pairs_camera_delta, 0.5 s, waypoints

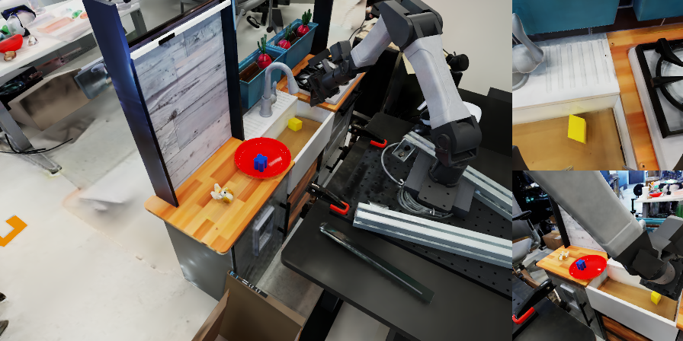R 223 -253 1224, -52 15 84, 67 -54 51, 48. Camera 880, 0 -68 -74

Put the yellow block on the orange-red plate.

position x=-68 y=+53 z=+69 rotation rx=+0.2 ry=-0.8 rz=-1.1 grip=+1
